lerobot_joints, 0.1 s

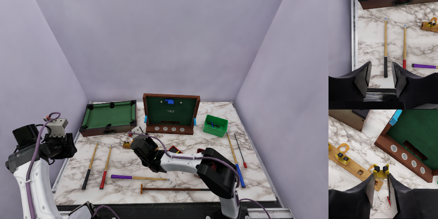R joints 61 113 73 8 45 -5, 348 67 114, 91 17 -38, 35 -82 45, 27. L joints 35 61 66 -55 24 25, 240 410 223, 70 2 -71, 3 -100 0, 41. Camera -96 -5 840, 68 -2 -73, -2 -100 1
{"right_j1.pos": 60.7, "right_j2.pos": 113.0, "right_j3.pos": 73.4, "right_j4.pos": 7.7, "right_j5.pos": 45.3, "right_j6.pos": -5.5, "right_grip.pos": 30, "left_j1.pos": 35.1, "left_j2.pos": 61.1, "left_j3.pos": 66.0, "left_j4.pos": -55.0, "left_j5.pos": 23.6, "left_j6.pos": 24.8, "left_grip.pos": 46}

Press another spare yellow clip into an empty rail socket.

{"right_j1.pos": 62.9, "right_j2.pos": 117.6, "right_j3.pos": 74.7, "right_j4.pos": 18.0, "right_j5.pos": 56.7, "right_j6.pos": 4.5, "right_grip.pos": 0, "left_j1.pos": 35.1, "left_j2.pos": 61.1, "left_j3.pos": 66.0, "left_j4.pos": -55.0, "left_j5.pos": 23.6, "left_j6.pos": 24.8, "left_grip.pos": 47}
